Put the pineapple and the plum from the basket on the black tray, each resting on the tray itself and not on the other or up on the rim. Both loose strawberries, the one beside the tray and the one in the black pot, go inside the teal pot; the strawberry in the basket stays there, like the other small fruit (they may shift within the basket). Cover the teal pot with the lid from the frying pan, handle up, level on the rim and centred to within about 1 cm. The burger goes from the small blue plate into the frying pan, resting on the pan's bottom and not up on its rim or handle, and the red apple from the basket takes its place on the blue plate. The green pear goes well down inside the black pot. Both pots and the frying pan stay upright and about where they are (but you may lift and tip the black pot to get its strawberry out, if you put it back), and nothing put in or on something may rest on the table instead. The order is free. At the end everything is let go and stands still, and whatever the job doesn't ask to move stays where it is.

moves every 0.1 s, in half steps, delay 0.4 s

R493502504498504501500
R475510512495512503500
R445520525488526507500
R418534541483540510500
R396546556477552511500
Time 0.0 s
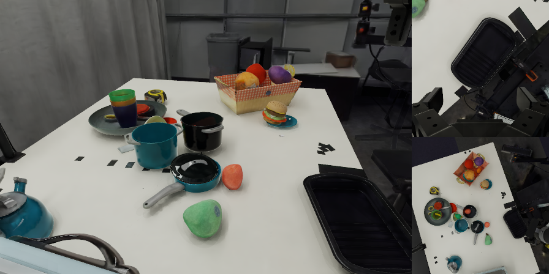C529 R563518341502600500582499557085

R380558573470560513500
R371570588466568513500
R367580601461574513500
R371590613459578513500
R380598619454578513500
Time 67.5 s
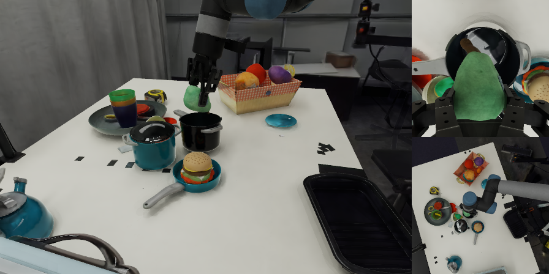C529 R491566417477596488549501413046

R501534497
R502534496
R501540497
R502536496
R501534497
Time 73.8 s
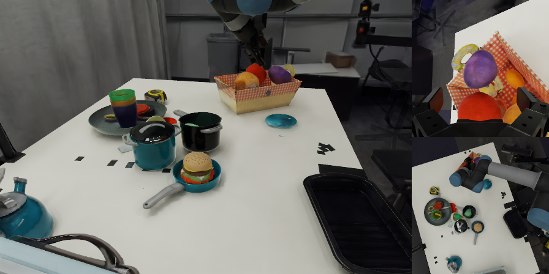C529 R549553488560571538482558420085

hold
R508510505
R515518510
R520524511
R520524511
R520526511
R520526514
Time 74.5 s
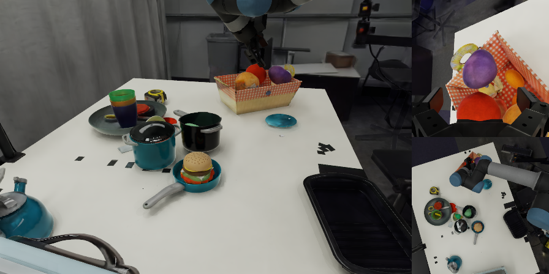C529 R550555488560571538482558420085

R519524512
R519524512
R520526511
R520526511
R520526511
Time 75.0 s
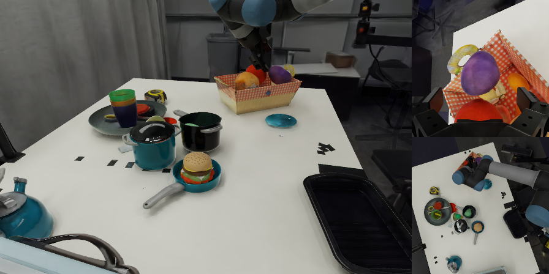C529 R554560491560571538482558421085

R519526512
R519528512
R518524510
R519524509
R520524511
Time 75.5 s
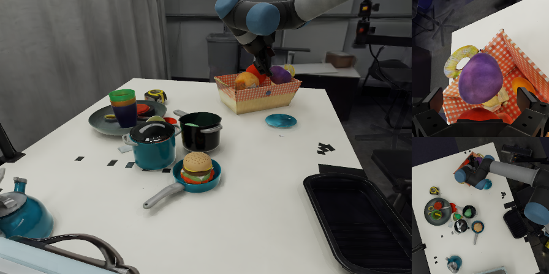C529 R558565494560571538482558421085

R521528513
R519526512
R519526512
R519526512
R520526511
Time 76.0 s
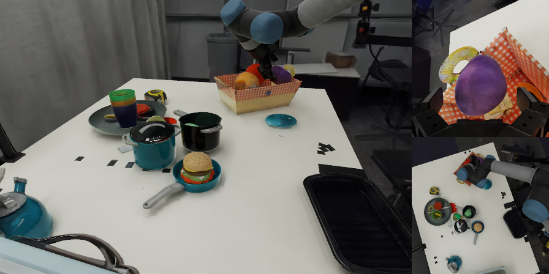C529 R563570497560571538482558421085

R514520508
R509514504
R503508501500500500460
R503504501500500500460
R500502500500500500460
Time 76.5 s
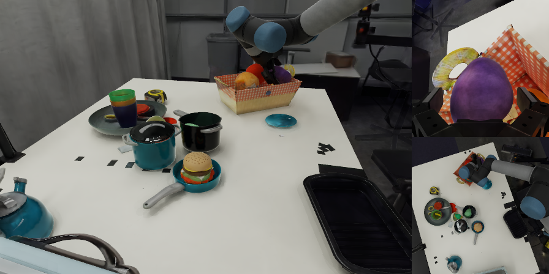C529 R567575500560571538482558421085

R500502500500498500460
R500502500500498500460
R500502500500500500460
R500500500500500500460
hold
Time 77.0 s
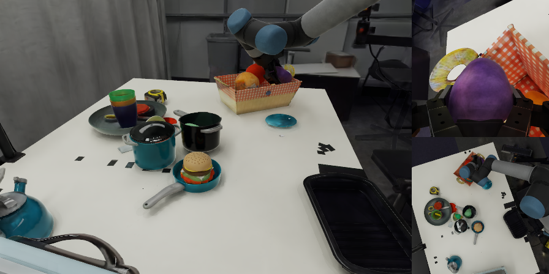C529 R568576500560571538482558421059

hold
hold
hold
R495488496
R489478493
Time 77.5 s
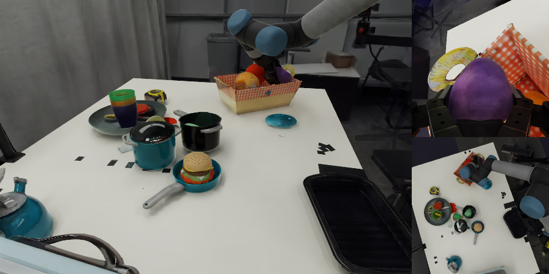C529 R568576500560571538483558420059

R484470489
R481468491
R481466491
R483470494
R483470491
R482468492
R481462491
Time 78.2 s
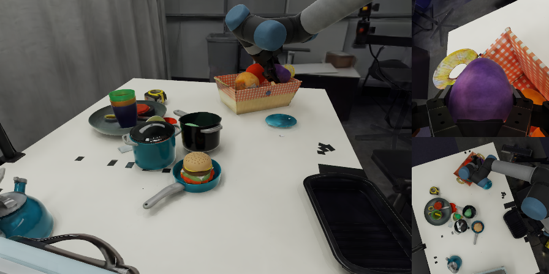C529 R566573498560571538482558420059

R479462492
R481462491
R483468494
R489478497
R493486500
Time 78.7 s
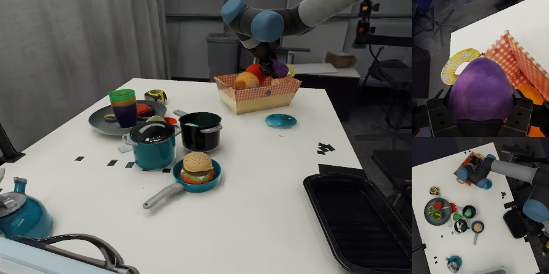C529 R562567496560571538482557420059

R496490500
R496490500
R497494499
R498496501
hold
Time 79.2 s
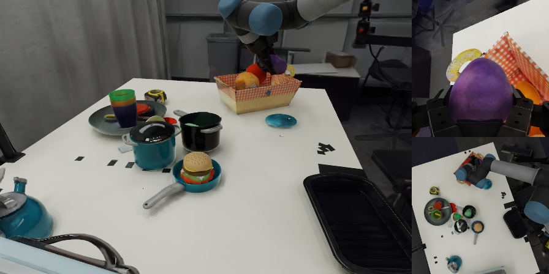C529 R560564495560571538482558420059

hold
hold
hold
R497502490497498499490
R488506468491492501490
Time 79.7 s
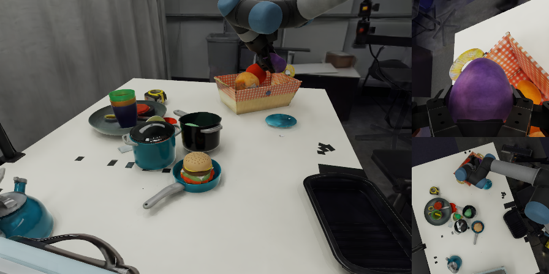C529 R560563495560571538482558421059

R476510431482484501490
R464514391474476504490
R457518356467468503490
R457522324461460504490
R461528296456454505490
R472530271452450505490
R486534255450448506490
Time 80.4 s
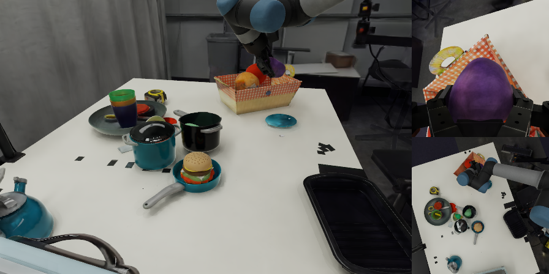C529 R555564482555575536491548413059

R501536244450446506490
R516540243453446507490
R529542246456446507490
R542540260457450506490
R550538281460454507490
